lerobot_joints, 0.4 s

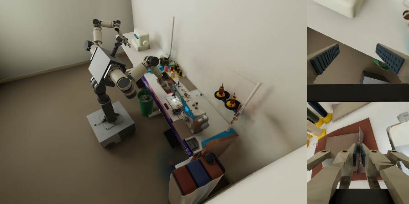R joints 57 98 67 82 -51 -29 89, 725 -369 44, 66 9 -74, -26 -90 -34, 8. L joints -95 43 50 -101 78 -66 123, 639 470 208, 41 11 -91, 26 -97 0, 76. Base. Head -46 47. Camera -162 -1273 1254, 37 53 -76, 82 -57 0
{"right_j1.pos": 56.5, "right_j2.pos": 97.9, "right_j3.pos": 67.2, "right_j4.pos": 81.6, "right_j5.pos": -50.6, "right_j6.pos": -29.3, "right_j7.pos": 89.0, "right_grip.pos": 11, "left_j1.pos": -95.0, "left_j2.pos": 43.0, "left_j3.pos": 50.0, "left_j4.pos": -101.2, "left_j5.pos": 78.2, "left_j6.pos": -65.6, "left_j7.pos": 123.2, "left_grip.pos": 100, "forward.pos": 0.0, "left.pos": 0.0, "turn_left.pos": 0.0, "pan.pos": -45.8, "tilt.pos": 47.1}

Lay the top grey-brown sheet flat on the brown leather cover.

{"right_j1.pos": 56.5, "right_j2.pos": 97.9, "right_j3.pos": 67.2, "right_j4.pos": 81.6, "right_j5.pos": -50.6, "right_j6.pos": -29.3, "right_j7.pos": 89.0, "right_grip.pos": 35, "left_j1.pos": -95.0, "left_j2.pos": 43.0, "left_j3.pos": 50.0, "left_j4.pos": -101.2, "left_j5.pos": 78.2, "left_j6.pos": -65.6, "left_j7.pos": 123.2, "left_grip.pos": 100, "forward.pos": 0.0, "left.pos": 0.0, "turn_left.pos": 0.0, "pan.pos": -45.8, "tilt.pos": 47.1}
